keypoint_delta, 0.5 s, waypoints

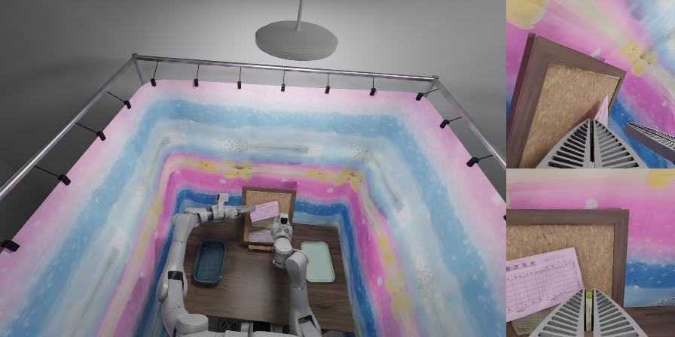R 185 1112 646, 12 56 82, 99 -2 -13, 8. L 32 1097 696, 87 32 38, 49 -63 -60, 1. Camera 1460, 2 75 67, 100 -3 0

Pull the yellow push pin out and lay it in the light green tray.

R545533470505503496496503497 L477512445485513524487509514
